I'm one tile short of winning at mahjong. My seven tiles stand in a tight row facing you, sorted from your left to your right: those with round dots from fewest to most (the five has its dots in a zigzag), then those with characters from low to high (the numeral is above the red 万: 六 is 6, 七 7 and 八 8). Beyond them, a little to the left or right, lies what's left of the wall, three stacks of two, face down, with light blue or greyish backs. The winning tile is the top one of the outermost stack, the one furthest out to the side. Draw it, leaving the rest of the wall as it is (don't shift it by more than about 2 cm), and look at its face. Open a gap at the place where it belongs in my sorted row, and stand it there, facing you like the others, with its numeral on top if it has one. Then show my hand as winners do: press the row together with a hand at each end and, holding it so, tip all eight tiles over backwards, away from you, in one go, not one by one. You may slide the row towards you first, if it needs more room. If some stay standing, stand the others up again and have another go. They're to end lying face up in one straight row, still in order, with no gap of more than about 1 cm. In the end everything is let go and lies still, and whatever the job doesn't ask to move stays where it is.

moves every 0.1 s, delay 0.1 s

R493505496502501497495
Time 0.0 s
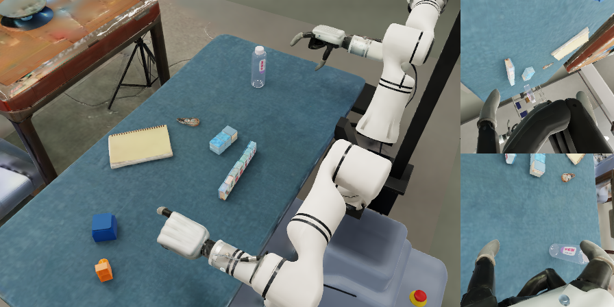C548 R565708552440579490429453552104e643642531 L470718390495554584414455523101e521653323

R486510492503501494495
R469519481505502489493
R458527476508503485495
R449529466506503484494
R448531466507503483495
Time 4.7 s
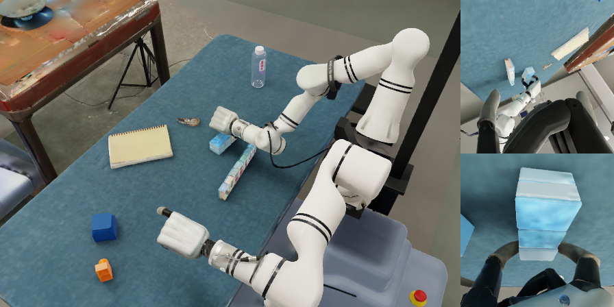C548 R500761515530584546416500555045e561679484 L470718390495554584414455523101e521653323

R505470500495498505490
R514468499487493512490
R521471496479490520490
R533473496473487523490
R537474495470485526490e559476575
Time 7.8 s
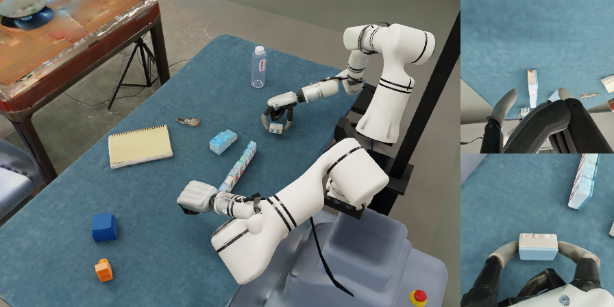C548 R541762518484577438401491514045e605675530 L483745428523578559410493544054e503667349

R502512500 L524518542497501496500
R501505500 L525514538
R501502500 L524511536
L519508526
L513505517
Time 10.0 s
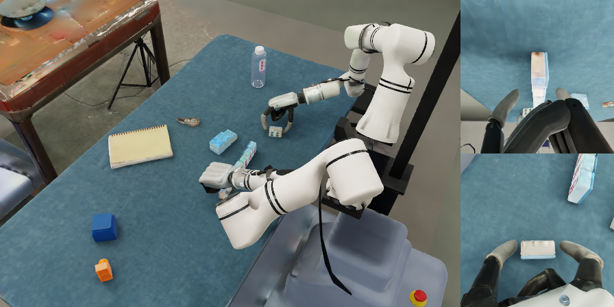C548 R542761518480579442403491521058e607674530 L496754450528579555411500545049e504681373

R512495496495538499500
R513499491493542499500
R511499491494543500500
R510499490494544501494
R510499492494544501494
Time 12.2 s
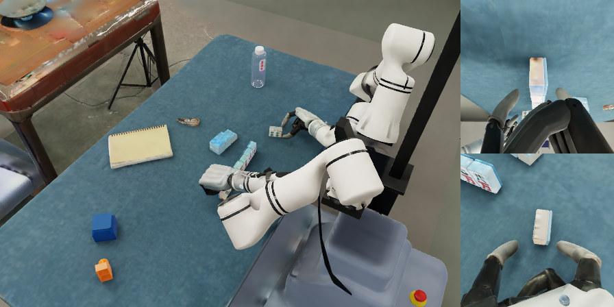C548 R549763517437578501502501600051e609704500 L496757450528579555411500545049e505683373

R493503502 L501506499
R493504501 L501506499
R494503500 L501505499
R494502500 L501505499
R494502501 L501505499
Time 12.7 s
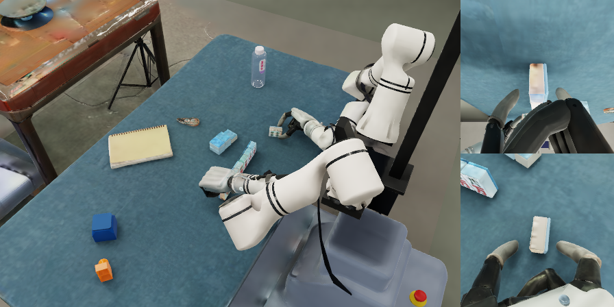C548 R546765518437578501502500600051e604703501 L496760450528579555411500545049e506684374

R496502500500499500460 L501504499500501500462
R498501499500499500460 L501502500500501500462
R500501499500500500487 L500501499500500500489
R500500500500500500494 L500501499500500499495
R500500500500500500494 L500501499500500499495
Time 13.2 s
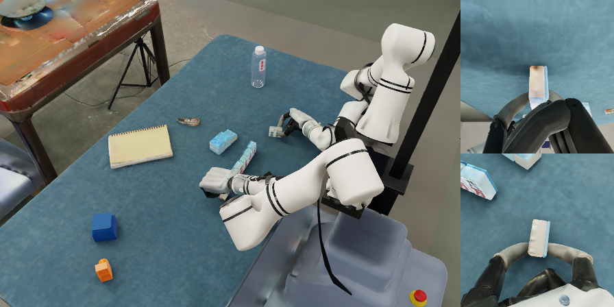C548 R545765518437577501502500600017e603702501 L496761451528579555411500546017e506684373

R500500500500500500494 L500501499500500500495
hold
hold
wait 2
R500495500 L499500496
R500490500501499499490 L498500494
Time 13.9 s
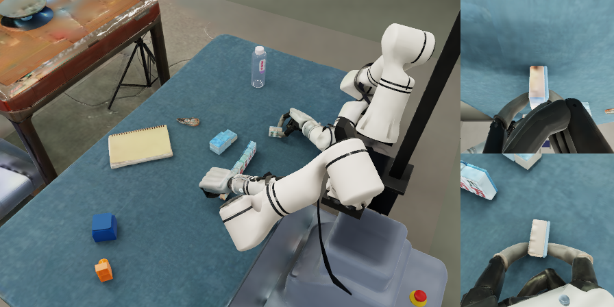C548 R545765518437578501502501600017e602702501 L496761450528579555411500546017e506684373

R499484502504496494490 L495501489
R498481504506492489490 L492501486
R496485507509486482490 L490500483
R496491509513482475490 L490500482
R495494509515479472490 L491500482
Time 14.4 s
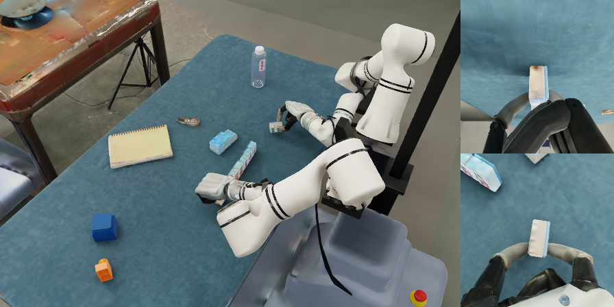C548 R545759519457590502485491598017e597698506 L493761444528578555411500546017e504681368

R494495509515478472490 L491501483
R494495509515478472490 L494500488
R494496508515478471490 L496500491
R494496508514478471490 L498500496499500500528
R494497508514478472490 L499500498499500500528
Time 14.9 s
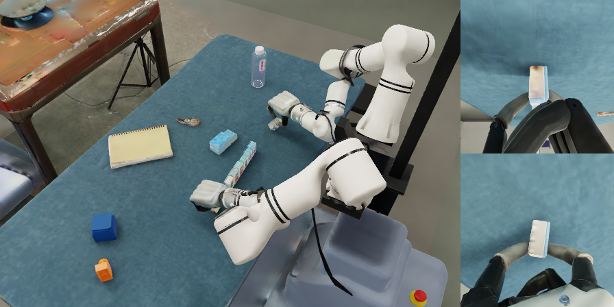C548 R543757524506597522441486579017e584688511 L490761438528579555411500546019e503678363

R494497508515478471490 L500496500500500500515
R494497508515478471490 L500491502501501500505
R493499507513481475490 L500485502
R495502507511484478490 L499480503
R496507504506490486490 L498482504
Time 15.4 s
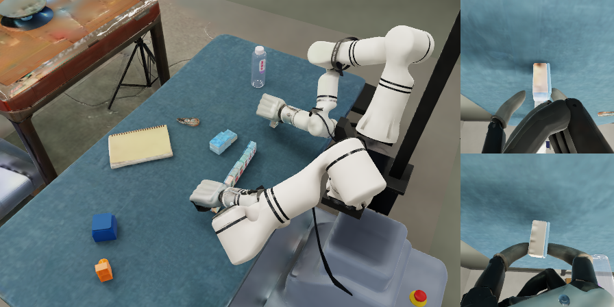C548 R542757528538575554414508550017e574680511 L490758437529579554411501546033e502676362

R497511502503495494490 L498487503
R499510501502498498490 L499492502
R500508499 L499496503
R500504499500500500528 L499497502
R500502499499500500528 L499497503
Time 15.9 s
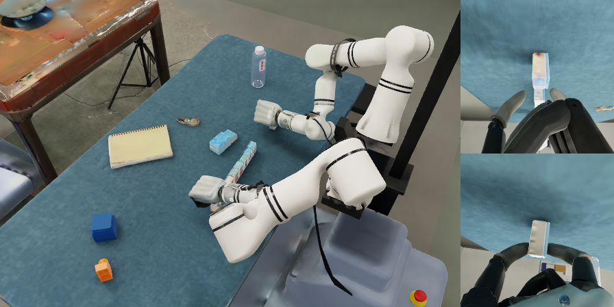C548 R541760529541568560411513545018e572680509 L490754437529579554411501546033e501674361

R500502499499500500518 L499497503
R500501499500500500506 L499498503
L500498502
L500499501
hold
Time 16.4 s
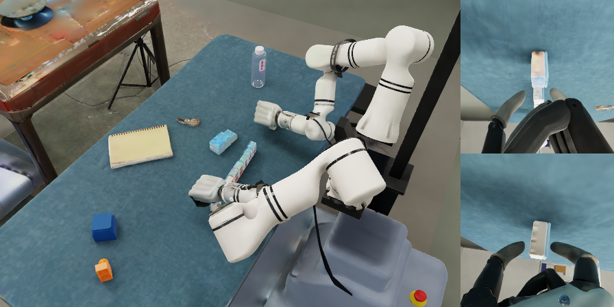C548 R541761529541569560411514544035e572680509 L490754438529579555411500546033e501673361

hold
hold
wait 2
R500500500495499502500 L503500492506500498518
R500500500491499505500 L506501484513500497518
R501499502482498509500 L511505464522501495540
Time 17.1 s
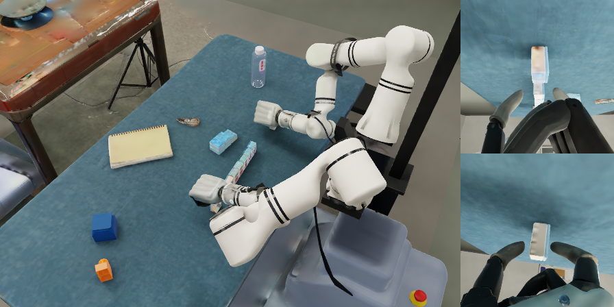C548 R540761528539572557411513543035e574678511 L491753437530573561411498546043e503673357

R501499502474497512500 L514504456529502493538
R504498505485499507500 L512507463516503497521
R505499504483498508500 L512506476509504499521
R501501498472497514500 L510501483513502497518
R507498508470497514500 L506504486507501499511
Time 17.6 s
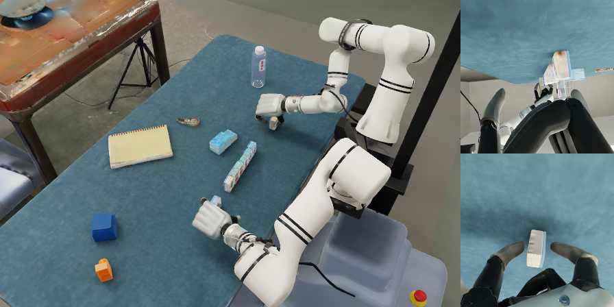C548 R539761527519595524407509535035e586667527 L495754422537544582411490545090e514675338

R508500506471496513500 L504502496501501501505
R509501508473496512500 L502499502
R509502509474497512500
R507503510484498508500
R507504510492498504500
